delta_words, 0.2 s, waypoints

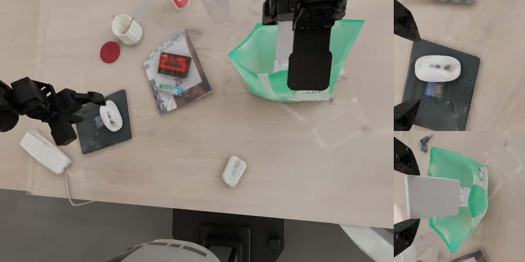R 64 491 250, 2 97 25, -100 0 7, 70. L -559 736 140, 0 100 0, -88 0 -48, 92. Camera 851, -26 96 9, 97 26 0

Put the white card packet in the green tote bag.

R right 0 tipaway 0 close 41 L right 0
